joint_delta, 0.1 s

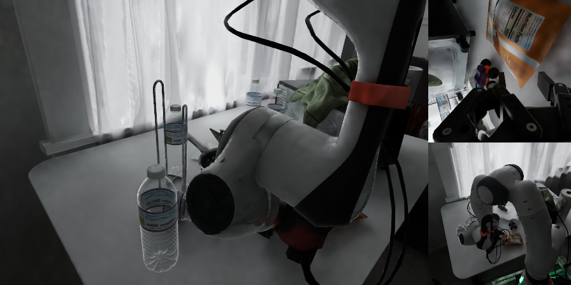R joints 34 32 1 -137 -64 115 81, 374 52 41, 19 -84 -51, -10 50 -86, 48. Camera 120 491 412, 69 -58 -43, -63 -77 4

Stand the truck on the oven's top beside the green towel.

R499470511497537501485500
